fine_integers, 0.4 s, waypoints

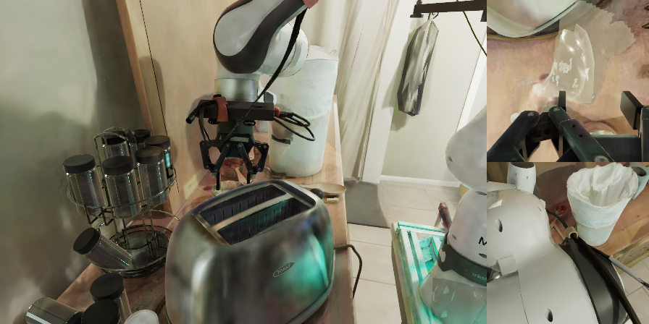R 468 8 103, -3 26 -96, 97 24 4, 58. Camera 272 532 426, 28 -86 -43, -95 -30 -2
46791,769,10339,-18066,-23249,-2871,5828

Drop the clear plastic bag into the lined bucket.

46018,3300,6569,-19848,-19447,-4647,8738
